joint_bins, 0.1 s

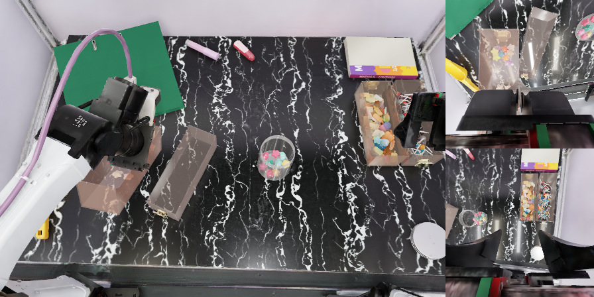R joints -18 76 75 -46 -18 -13, 334 -366 245, 71 9 -70, 6 -100 -7, 87. L joints -24 83 78 -63 -4 -11, 276 193 192, 37 -8 -93, -20 -98 1, 2. Camera 7 1 850, 41 3 -91, 3 -100 -2

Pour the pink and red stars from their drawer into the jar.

128 128 128 128 128 128 255 119 142 151 117 135 112 0
